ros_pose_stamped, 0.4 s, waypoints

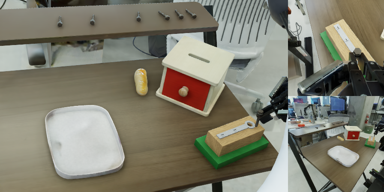R 537 -261 97, 6 69 -72, 99 -13 -4, 13. Camera -97 213 690, 74 -22 -63, -17 -98 15
pose: {position: {x: 0.5369, y: -0.2612, z: 0.0971}, orientation: {x: -0.701, y: -0.608, z: -0.269, w: 0.259}}
gripper: {position: 0.0129}

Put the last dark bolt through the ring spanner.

pose: {position: {x: 0.5489, y: -0.2553, z: 0.1040}, orientation: {x: -0.688, y: -0.609, z: -0.296, w: 0.262}}
gripper: {position: 0.0000}
